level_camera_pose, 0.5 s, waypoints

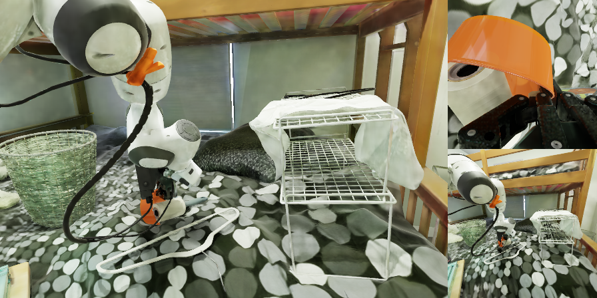R -239 400 868, -42 73 54, -27 -66 70, 8. Camera 492, -1 29 96, 100 5 0
R440600467458573554473434570008

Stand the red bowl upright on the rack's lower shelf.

R430595468450568554480430569000
